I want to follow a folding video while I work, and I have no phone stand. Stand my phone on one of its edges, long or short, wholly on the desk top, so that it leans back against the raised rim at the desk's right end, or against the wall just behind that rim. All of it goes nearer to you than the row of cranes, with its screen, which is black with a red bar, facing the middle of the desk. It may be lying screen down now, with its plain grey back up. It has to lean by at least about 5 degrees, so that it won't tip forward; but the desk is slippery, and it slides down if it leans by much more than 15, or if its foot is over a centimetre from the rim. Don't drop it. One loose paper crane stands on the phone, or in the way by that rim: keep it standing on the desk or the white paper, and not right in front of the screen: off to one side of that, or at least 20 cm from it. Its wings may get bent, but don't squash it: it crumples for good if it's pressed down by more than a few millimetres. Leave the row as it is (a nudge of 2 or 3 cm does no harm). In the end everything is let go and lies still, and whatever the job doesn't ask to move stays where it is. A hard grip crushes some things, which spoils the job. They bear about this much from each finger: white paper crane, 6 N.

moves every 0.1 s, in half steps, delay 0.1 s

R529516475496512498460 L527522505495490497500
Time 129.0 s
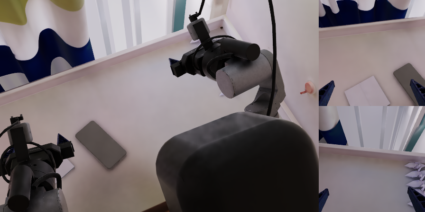C562 R520720415456559568584501554104e574710318 L429720348476557579596500529104e464716246

R559532450494524499460 L552544510489482494500
R574546430491528500460e548524428 L585560516488482489500e542504515
R584548425492532498460e559520425 L586570514483476489500e527500517
R587550422491532495463 L590574514482478491500
R582548419489532499479 L592568520485478490500
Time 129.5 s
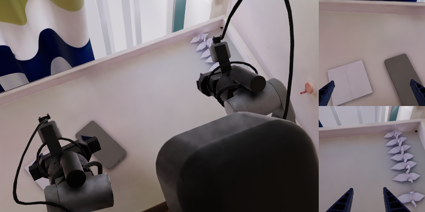C562 R538730401475564573595502531034e581714304 L443733350465566566587498548104e472717251

R584548420489534499493e543502419 L589570516482476491500e488492552
R548530453494518499500e541496458 L552538512488488496500e472494539
R512510486e516498488 L512508507e469496515
Re501500498 Le469496504
R536520467496514498500 L535528507495490497500
